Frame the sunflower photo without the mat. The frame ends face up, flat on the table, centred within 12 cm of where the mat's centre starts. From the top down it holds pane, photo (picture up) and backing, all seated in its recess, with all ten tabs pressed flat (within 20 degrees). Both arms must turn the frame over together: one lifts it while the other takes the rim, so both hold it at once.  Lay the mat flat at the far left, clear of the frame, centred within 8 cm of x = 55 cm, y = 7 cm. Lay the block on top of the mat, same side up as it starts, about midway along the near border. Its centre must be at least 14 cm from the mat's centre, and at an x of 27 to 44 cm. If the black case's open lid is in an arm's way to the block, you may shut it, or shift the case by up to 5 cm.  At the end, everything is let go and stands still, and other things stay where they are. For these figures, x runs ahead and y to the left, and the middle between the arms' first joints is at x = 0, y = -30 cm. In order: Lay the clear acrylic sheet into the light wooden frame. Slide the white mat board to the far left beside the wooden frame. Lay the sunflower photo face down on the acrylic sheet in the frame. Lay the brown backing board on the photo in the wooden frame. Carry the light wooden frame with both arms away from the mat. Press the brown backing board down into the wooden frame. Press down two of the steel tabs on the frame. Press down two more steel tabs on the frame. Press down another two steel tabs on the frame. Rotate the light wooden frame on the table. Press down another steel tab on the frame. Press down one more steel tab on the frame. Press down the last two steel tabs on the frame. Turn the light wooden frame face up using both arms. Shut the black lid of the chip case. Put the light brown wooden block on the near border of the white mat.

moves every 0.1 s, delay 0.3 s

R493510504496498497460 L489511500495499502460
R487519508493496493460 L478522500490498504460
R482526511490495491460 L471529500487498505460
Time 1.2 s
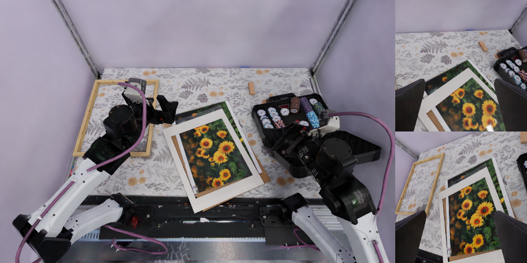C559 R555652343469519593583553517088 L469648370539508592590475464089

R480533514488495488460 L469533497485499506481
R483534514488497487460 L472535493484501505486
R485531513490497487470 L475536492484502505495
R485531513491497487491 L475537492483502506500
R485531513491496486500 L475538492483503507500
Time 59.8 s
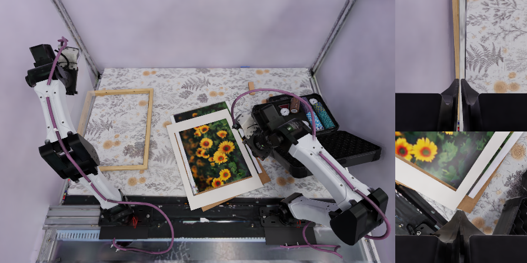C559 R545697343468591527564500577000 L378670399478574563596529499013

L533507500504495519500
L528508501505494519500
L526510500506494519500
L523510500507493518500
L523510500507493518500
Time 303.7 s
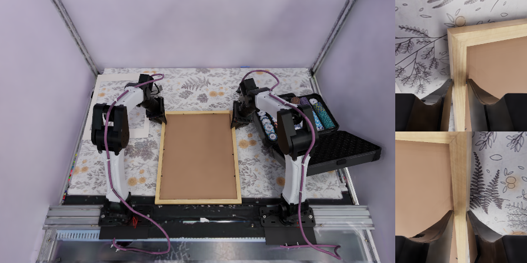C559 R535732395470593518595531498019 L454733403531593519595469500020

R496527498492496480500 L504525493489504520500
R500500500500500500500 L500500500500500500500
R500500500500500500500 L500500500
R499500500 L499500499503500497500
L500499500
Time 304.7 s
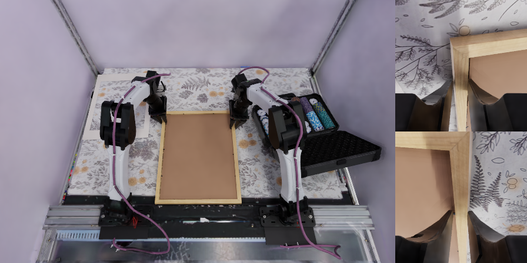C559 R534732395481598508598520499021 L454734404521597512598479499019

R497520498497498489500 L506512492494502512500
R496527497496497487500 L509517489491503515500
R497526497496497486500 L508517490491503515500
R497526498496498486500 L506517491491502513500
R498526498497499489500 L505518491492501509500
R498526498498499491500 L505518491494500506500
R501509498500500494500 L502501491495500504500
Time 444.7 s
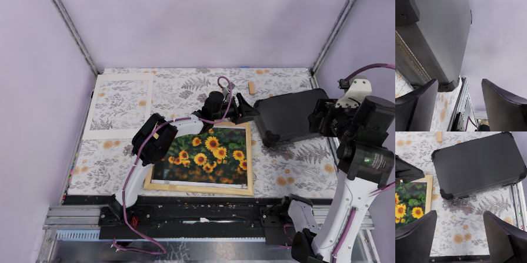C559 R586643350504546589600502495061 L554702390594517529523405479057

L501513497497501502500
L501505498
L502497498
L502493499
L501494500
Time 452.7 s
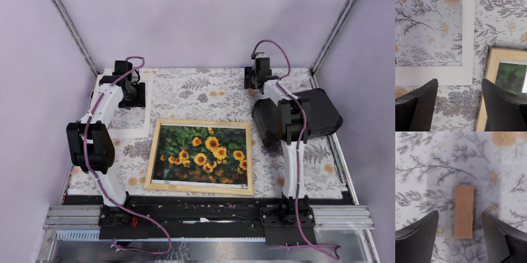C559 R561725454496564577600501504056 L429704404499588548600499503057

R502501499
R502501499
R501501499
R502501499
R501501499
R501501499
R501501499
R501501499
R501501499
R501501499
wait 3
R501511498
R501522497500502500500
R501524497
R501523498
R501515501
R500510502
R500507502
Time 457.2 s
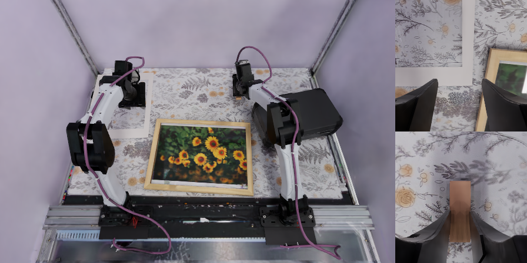C559 R541727443496570572600500505025 L429704404499588548600499503057

R459454486509501502490
R460456487509501502490
R459458487509501503490
R458458488509502503490
R460461489509502503490
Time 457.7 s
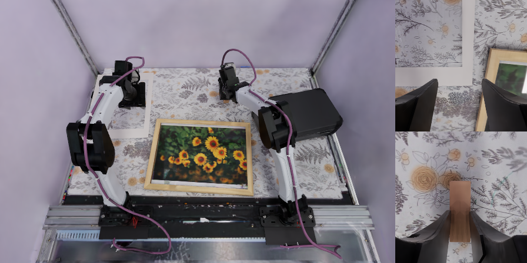C559 R525726435495570571600499508025 L429704404499588548600499503057

R459463489508502503490
R457465490508502503490
R457468491508502503490
R456473493508502503490
R456483491506502503490
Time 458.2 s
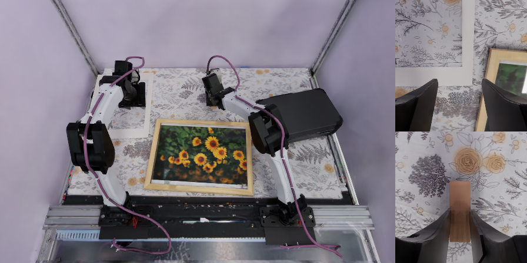C559 R508725427494568573600499509025 L429704404499588548600499503057

R459488491505502502490
R470485495505503502490
R475482498505503502490
R478479501506503503490
R479479503506503503490
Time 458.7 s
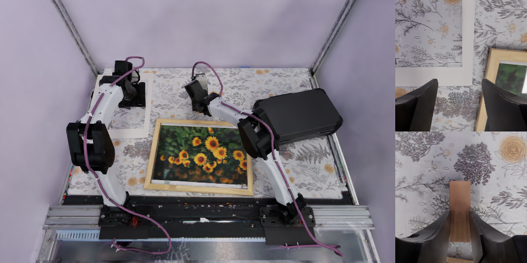C559 R494728422493568573599499510025 L429704404499588548600499503057

R479480501506502503490
R480480500505501502490
R482479501505501502490
R484479502505501502490
R486480501505501502490
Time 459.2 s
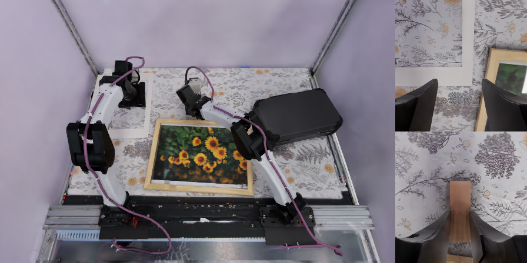C559 R488730420495567574600499508025 L429704404499588548600499503057

R487481500504501502490
R485482500504501502490
R486482500503500502490
R489482500503500502490
R492482499503500501490
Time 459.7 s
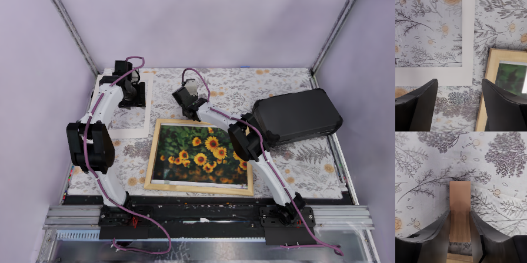C559 R485730420495566575600499507025 L429704404499588548600499503057

R493482500
R493482500
R494482500
R494482501503500502490
R495483503503500502490
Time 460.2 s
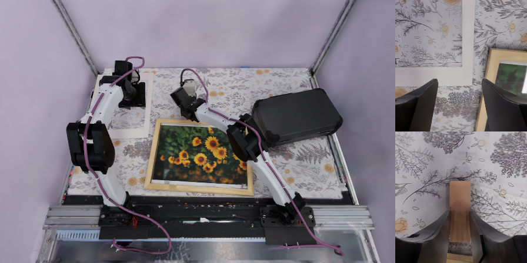C559 R484730420495566575600499507025 L429704404499588548600499503056

R498485504503500502490
R499487504502501502490
R501490503
R500491502
R500492502
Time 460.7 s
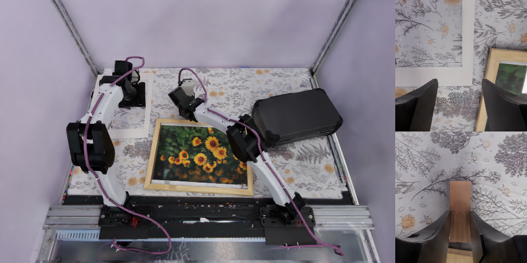C559 R482728419494565576600499508025 L429704404499588548600499503056

R501493502
R501494502
R501494501
R501494501
R500494501
R500494501
R500495501
R500495501
R499496500
R499498500
hold
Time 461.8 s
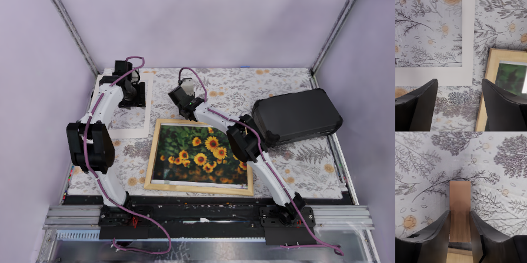C559 R482727420494564576600500507025 L429704404499588548600499503056

R500502500
R500502500
R500510500
R500517500
R499519500
R500522499
R501525498
R502528497
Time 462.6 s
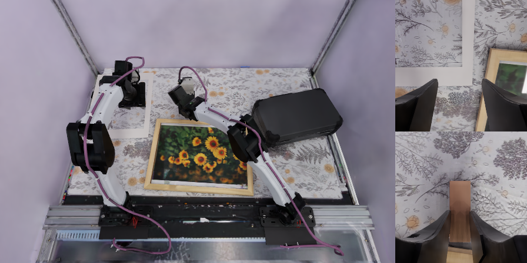C559 R481726420493563577600501507025 L429704404499588548600499503056

R502526497
R502524498
R503524497498500498522
R503523497498500498522
R503524497498499497520
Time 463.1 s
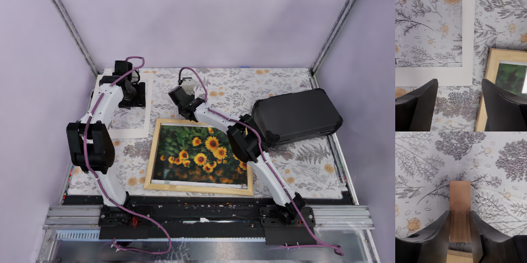C559 R481727420493562578600502507025 L429704404499588548600499503056

R504524497498500497500
R503521497498500497500
R502517498
R502514499
R503514499
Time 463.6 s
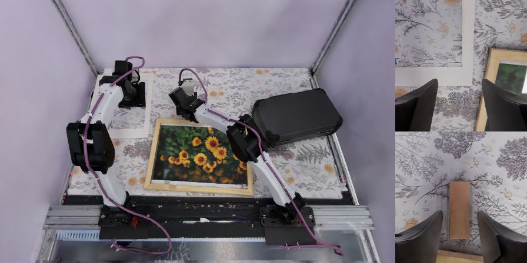C559 R481729420493563578600502507046 L429704404499588548600499503056

R503513498
R503495497
R504477497
R509462495
R514451492
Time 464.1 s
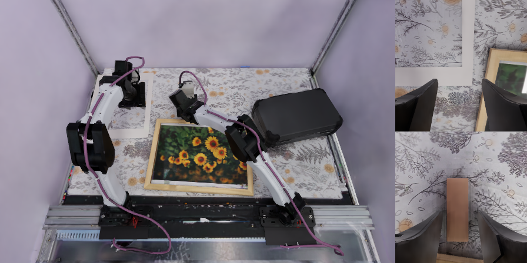C559 R482733420494564577600501507046 L429704404499588548600499503056

R523442487500498501500
R528435485501497502500
R524439489502497503500
R526444491503496504500
R528453488502495503500
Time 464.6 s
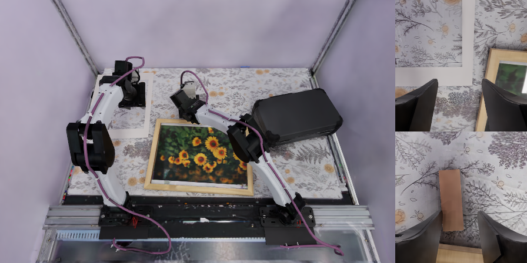C559 R487727415496566575600497507046 L429704404499588548600499503056

R530461483500494502500
R529455485502494504500 L513503504
R527449488504494506500 L527506508
R526449487504494506500 L535508510500499500500
R526450487504493505500 L544510514
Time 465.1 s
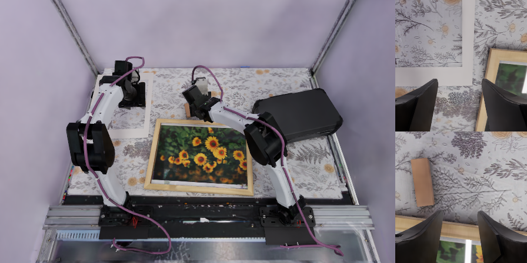C559 R500717410497567574600496508046 L429704404499588548600499503056

R527453485503493505500 L544507518502497500500
R528458483502493504500 L540502521504496500500
R529459481502493504500 L539500521505495500500
R530459479502494504500 L540500521505495500500
R531461476502494503500 L540501521504495500500
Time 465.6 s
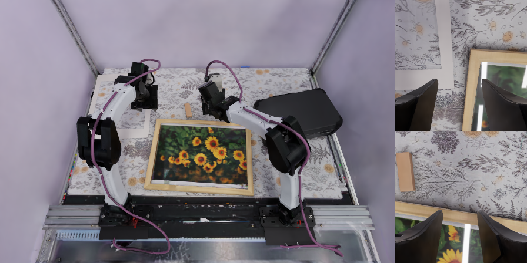C559 R513706405494565575599498510046 L443709406500589545600500501056

R531463473501494503500 L541502521504496500500
R532465472501494502500 L540503519503496501500
R533468471500494502500 L539504516502495501500
R523475477499494501500 L528502511502496501500
R523477476499494501500 L526504508501496501500
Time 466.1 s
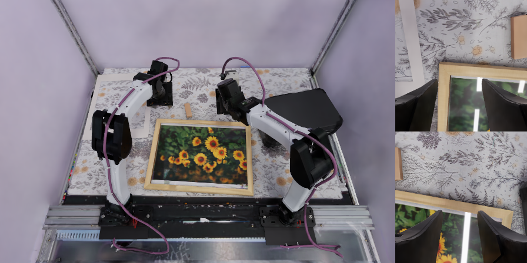C559 R527695399491563577599500511046 L458712412500588547600499502056

R524478475499493501500 L524506507500496502500
R530477470498493501500 L529508511501496501500
R524477475499494501500 L524507508501497501500
R522475475500494502500 L522511504500497502500
R519480475499493501500 L518510504500497502500
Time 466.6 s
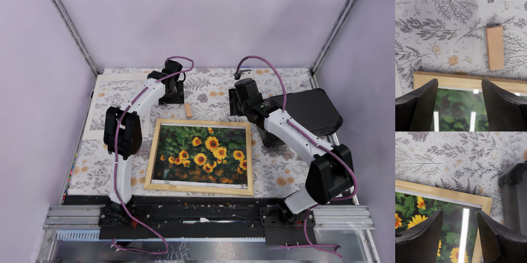C559 R538689392491564577599500512046 L469714416499588548600499504056

R522484473498493501500 L517508508502497502500
R522483475498494501500 L517510506
R514486479499494501500 L513507504
R504491484498494501500 L513506505
R498495488498494501500 L512505507502498500500
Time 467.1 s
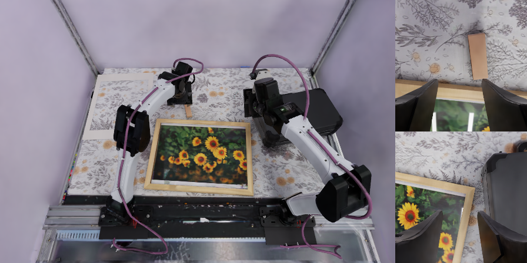C559 R549681386490562577599500513046 L476720417498588547600500505056

R496497490498494501500 L512505508503498500500
R496495492499495502500 L513506508503498500500
R496494493500495502500 L513506507503499500500
R497494494500496502500 L513504508504499500500
R497493495501497502500 L513503509504499500500
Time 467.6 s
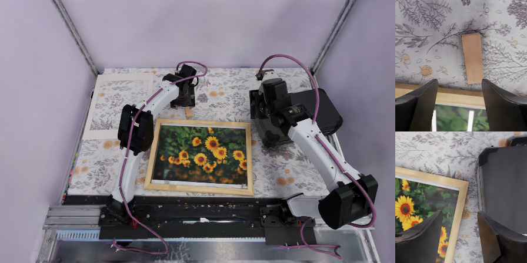C559 R551681383489564576599499514046 L478724417497589545600500506056

R499493496 L512502510504499500500
R499495498 L511500509504499500500
R500498500 L509499508504499500500
R500500501 L508497507504499500500
L508496507504499500500
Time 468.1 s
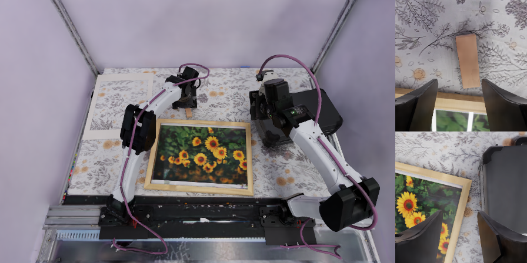C559 R550679382485563576598501518046 L480727418497589545600500506056

L508496506504499501500
L508496506504499501500
L507497505503499500500
L504498504
L500500503
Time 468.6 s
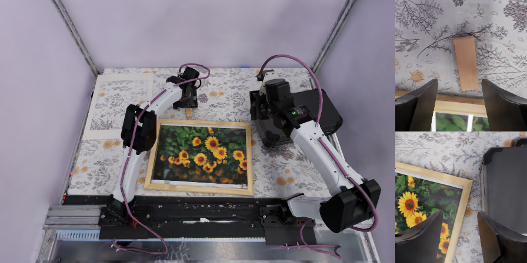C559 R550679382485563576598502518046 L481727418497588546600501506056

L498500502
L498500501
hold
hold
hold
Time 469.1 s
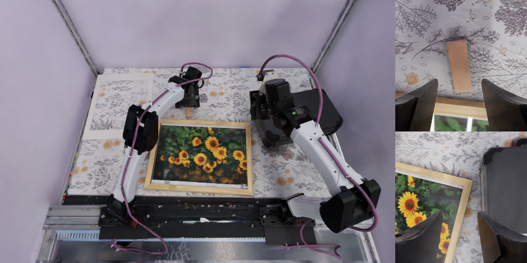C559 R550679382485563576598501518046 L482726419496588548600500507056

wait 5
L500510502500494500500
L500520505500488500500
L500523505500488500500
L498522503500491501500
L498514500500495501500
L499506500
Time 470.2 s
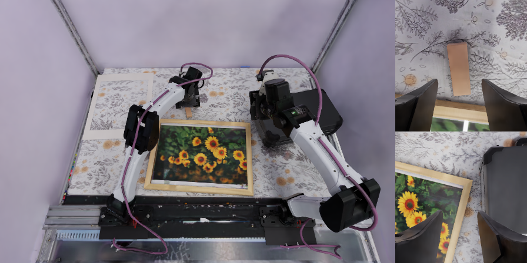C559 R550679382485563576598501518046 L482730421494588548599500513056

L499505499
L499505498
L498506496499499501460
L498506496499500501460
L498506495499500502464
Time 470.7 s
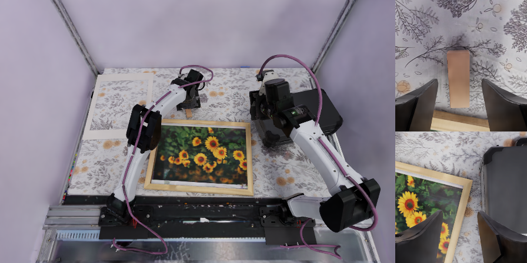C559 R550679382485563576598501518046 L482732422492587548599499517056

L498506495499500502484
L498506495498500502484
L498506495498500502484
L498506495
L498506495
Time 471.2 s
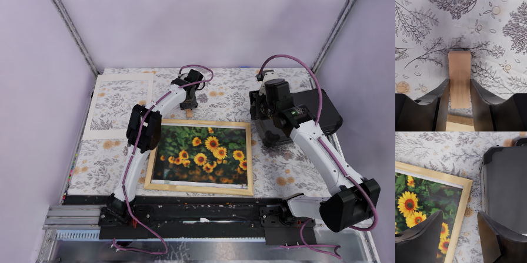C559 R550679382485563576598501518046 L482732422492587549598499517025

L498506495
L498506495
L498496495
L498488495
L488477492498495501490
L478466489498490501490
L469461487499483500490
L460456485500477500490
L453455485502473499490
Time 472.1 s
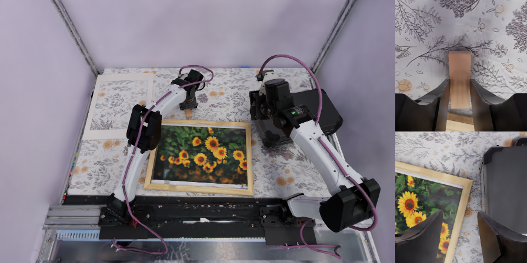C559 R550679382485563576598501518046 L481732421489587547598501520025

L447459484503471499490
L460466487503478498490
L461471486503478499490
L462473486504477499490
L469476488503481499490
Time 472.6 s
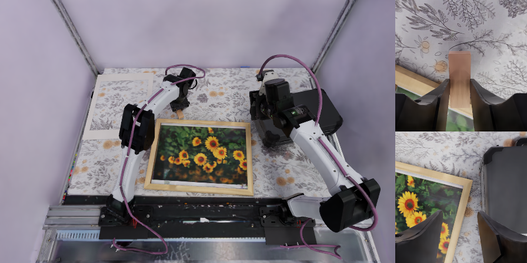C559 R550679382485563576598501518046 L467725415475588540589504546025

L465473487503479499490
L460470488504477499490
L466473488503481499490
L461474484503480499490
L460475484503479499490
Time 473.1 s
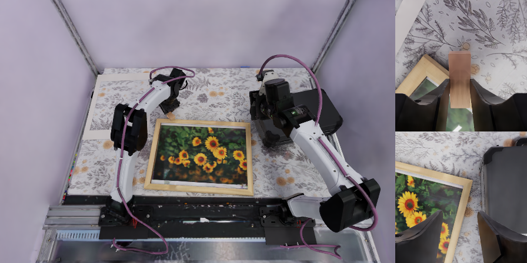C559 R550679382485563576598501518046 L456724411466588534576504565025

L465478484503482500490
L461479484503481500490
L458481483503480500490
L462482483503482500490
L458482483503481500490
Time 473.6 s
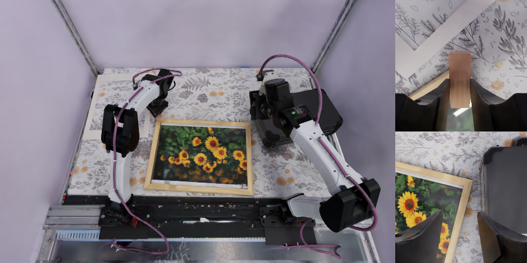C559 R550679382485563576598501518046 L444722406459587526560504580025

L457483482503480500490
L460485482503482500490
L457486482503481501490
L456486481503480501490
L460486483503482501490
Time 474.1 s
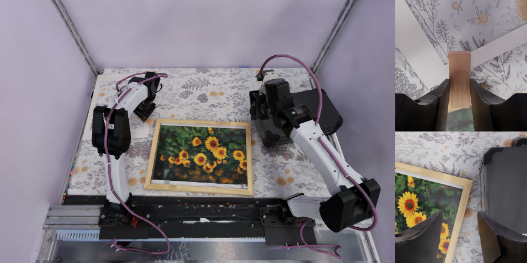C559 R550679382485563576598501518046 L430723400454587517540503592025

L458489483503481501490
L459491484503482501490
L461493484503483501490
L472490489503487501490
L477490493504490501490
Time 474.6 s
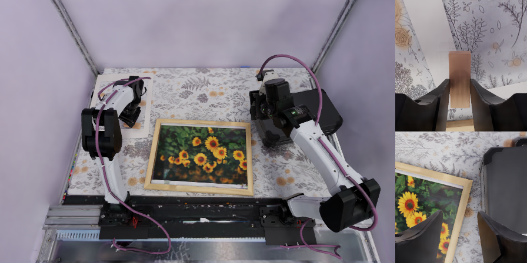C559 R550679382485563576598501518046 L415725393451587505518504598025

L481489497505492501490
L481491496504493501490
L481491496503493500490
L482490497503494501490
L485490497503495501490
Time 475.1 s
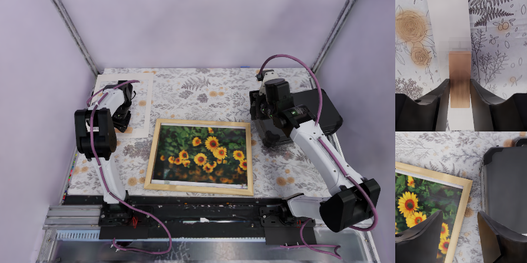C559 R550679382485563576598501518046 L407728389450587499506505600025

L488491497503496501490
L488491497503496501490
L487490497503496501490
L487489498503496501490
L490488498502497501490
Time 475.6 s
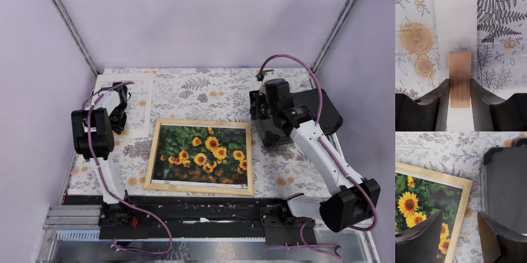C559 R550679382485563576598501518046 L402730388450587497500504600025

L493486499502498501490
L495486499
L495486500
L495486499
L495486500
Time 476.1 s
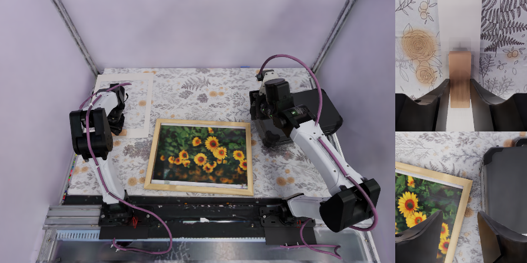C559 R550679382485563576598501518046 L400731388450587496498504600025

L495486500
L496487501
L498490501
L500494501
L500498501
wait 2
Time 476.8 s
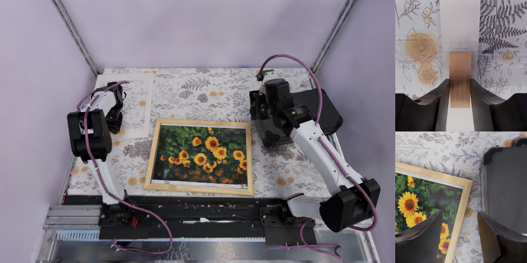C559 R550679382485563576598501518046 L399727388450586497497501600025

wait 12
L501506500
L501510499
L501513499
L501516497
L501516496
L501518495
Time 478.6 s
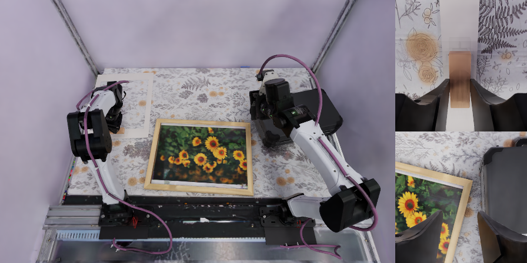C559 R550679382485563576598501518046 L399727388450586498497501600026

L501518495
L501520494
L501521493497500499490
L501519493497500499490
L501517494497500499490
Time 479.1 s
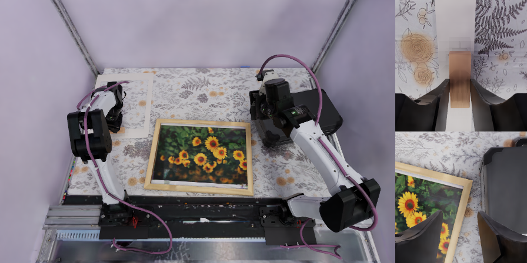C559 R550679382485563576598501518046 L399728389449586499497499600026

L501516494497500499521
L501516493497500499521
L501516493496500499519
L501514493496500499500
L501509496
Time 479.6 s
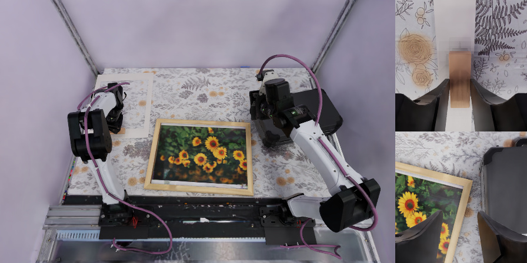C559 R550679382485563576598501518046 L399730389449586500497498600044

L501503498
hold
L501498501
hold
hold
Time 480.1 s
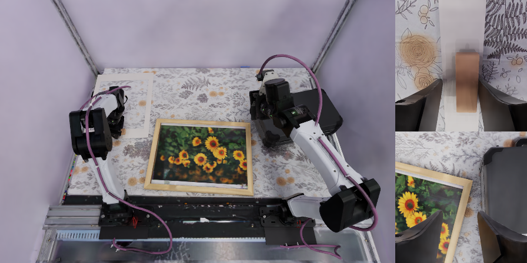C559 R550679382485563576598501518046 L399733387450586496497502600045

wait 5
L501498501
L501498501
L501498502
L501499501
L500499501
L500499501
hold
L501487501
L501475501
L500456496501504500500
L498441489501508500500
L496435478501515501500
L494435473501521502500
L491446466500524503500
L490461458497526504500
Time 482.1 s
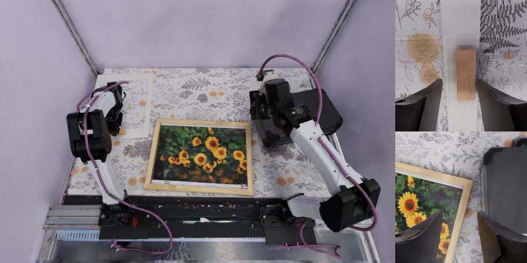C559 R550679382485563576598501518046 L399722386450586501501500600045

L490471457495528504500
L490472462496529505500
L489470467499529505500
L490469469500530505500
L490469469500530505500
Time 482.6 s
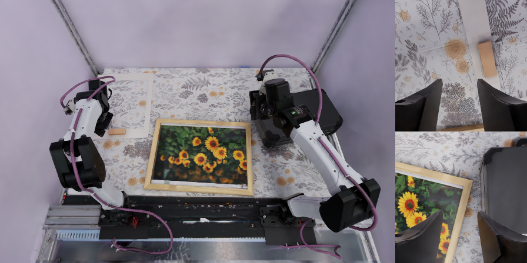C559 R550679382485563576598501518046 L395703372449585516528499596045

L490470470500530505500
L494481481499524504500
L498493491498517502500
L502503500497511501500
L503508503497507499500
